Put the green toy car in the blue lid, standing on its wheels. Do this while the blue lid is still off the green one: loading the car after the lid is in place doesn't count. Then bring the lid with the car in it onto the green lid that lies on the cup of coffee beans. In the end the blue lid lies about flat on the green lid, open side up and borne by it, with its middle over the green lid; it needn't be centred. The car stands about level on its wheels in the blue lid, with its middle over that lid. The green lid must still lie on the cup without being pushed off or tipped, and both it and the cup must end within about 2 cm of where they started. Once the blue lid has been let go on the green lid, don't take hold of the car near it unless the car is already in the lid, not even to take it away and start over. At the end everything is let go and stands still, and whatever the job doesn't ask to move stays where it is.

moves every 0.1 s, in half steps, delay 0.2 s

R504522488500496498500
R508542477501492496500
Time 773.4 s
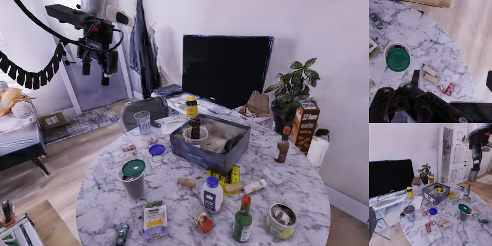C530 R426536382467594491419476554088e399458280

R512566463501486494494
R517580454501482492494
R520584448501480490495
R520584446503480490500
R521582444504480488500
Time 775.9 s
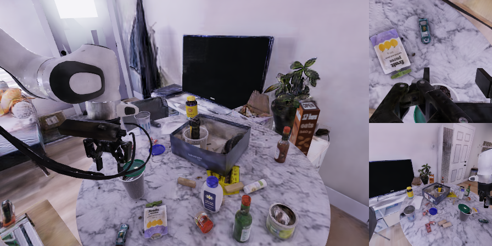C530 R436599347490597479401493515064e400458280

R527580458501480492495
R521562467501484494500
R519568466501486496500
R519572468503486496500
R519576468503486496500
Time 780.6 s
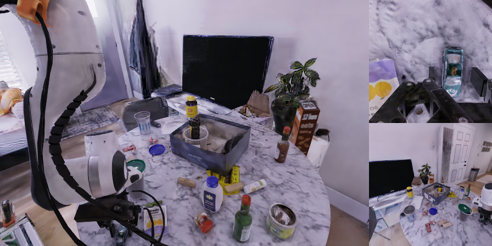C530 R440646330501598479400500497052e431476326

hold
hold
hold
R500500500500500500460
R500502500500500500460
R500500500500500500460
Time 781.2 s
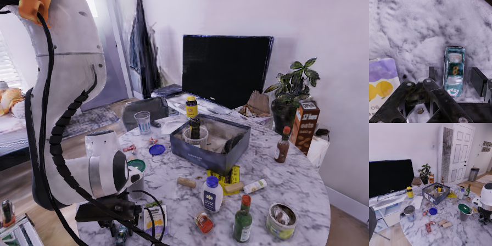C530 R440647330501598479400500497048e432477326

R500500500500500500462
R500498500500500500472
R500498500500500500474
R508476503500500500474
R515452506500500500474
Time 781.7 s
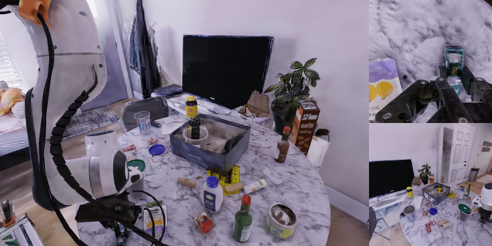C530 R440647330501598479400500497026e432476324

R534414515
R552380518
R563382524
R565398524496494497490
R559422525496494499490
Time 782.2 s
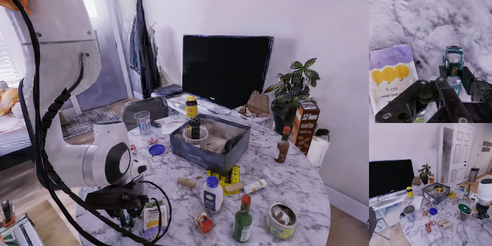C530 R448637337499598481400499500026e431470315

R534452515496494501490
R537468524495494503490
R544474531495496503490
R558474543495496503490
R543480535495496505490
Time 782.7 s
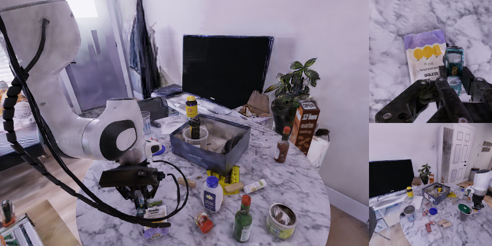C530 R459627343502598481400502499026e425464306

R540486542495496505490
R539488550495496507490
R545488561495496507490
R533492549497496508490
R526496558497496508490
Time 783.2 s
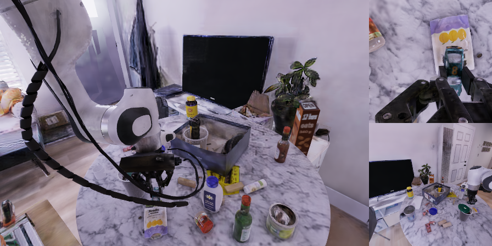C530 R470623351503598480400503498026e427466308

R518498567497496508490
R518498582495498509490
R508498566497498510490
R497502574497498508490
R485506583497496508490
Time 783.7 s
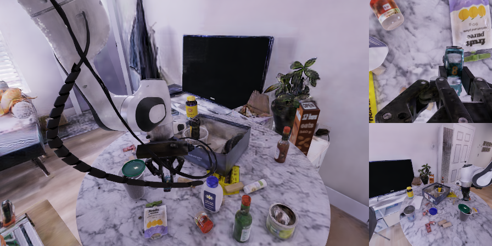C530 R478621363503598480400503499026e431469312

R477508596495496507490
R474506577495498507490
R466510580495500507490
R459512581495502507490
R454514590497502508490
